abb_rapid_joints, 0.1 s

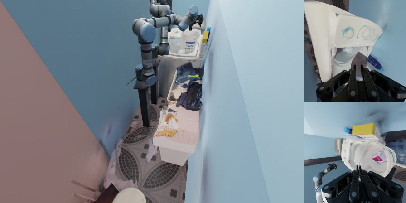R joints -43 -90 -94 -47 124 52, 405 230 1231, -5 76 -65, 9 -64 -76, 5. L joints 13 -123 -50 -132 60 20, 132 845 1101, 60 -37 -71, 79 17 58, 19. Camera 440 -1329 1738, -20 66 -73, 97 26 -4
T_ROB_R: MoveAbsJ [-42.7,-90.1,-93.6,-47.1,123.6,52.5], vmax, fine, tool0;
T_ROB_R: g_MoveTo 4.8;
T_ROB_L: MoveAbsJ [13.0,-123.1,-50.0,-132.2,60.0,19.8], vmax, fine, tool0;
T_ROB_L: g_MoveTo 19.1;

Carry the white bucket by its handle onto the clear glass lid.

T_ROB_R: MoveAbsJ [-36.3,-103.5,-78.8,-46.0,120.3,57.1], vmax, fine, tool0;
T_ROB_R: g_MoveTo 0.2;
T_ROB_L: g_MoveTo 0.4;
